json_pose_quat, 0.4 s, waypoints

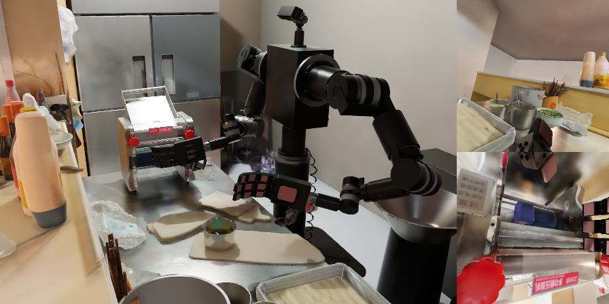R 539 -187 189, 44 -19 -88, 76 -45 47, 91, tips -30 88 165, 10 185 207, 6 212 184, 7 231 154. L 345 486 207, 76 1 -65, -65 0 -76, 122, tips -34 -91 164, 69 -223 214, 65 -250 188, 61 -267 155. Camera 948 1676 922, -32 -88 -34, -94 34 0
{"right": {"position": [0.539, -0.187, 0.189], "rotation": [0.197, 0.837, 0.488, 0.147], "gripper": 0.091, "thumb": [-0.030, 0.088, 0.165], "index": [0.010, 0.185, 0.207], "middle": [0.006, 0.212, 0.184], "ring": [0.007, 0.231, 0.154]}, "left": {"position": [0.345, 0.486, 0.207], "rotation": [0.300, -0.643, 0.642, -0.292], "gripper": 0.122, "thumb": [-0.034, -0.091, 0.164], "index": [0.069, -0.223, 0.214], "middle": [0.065, -0.250, 0.188], "ring": [0.061, -0.267, 0.155]}}

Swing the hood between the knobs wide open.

{"right": {"position": [0.538, -0.199, 0.189], "gripper": 0.090, "index": [0.009, 0.185, 0.206], "ring": [0.008, 0.232, 0.154]}, "left": {"middle": [0.065, -0.250, 0.189]}}
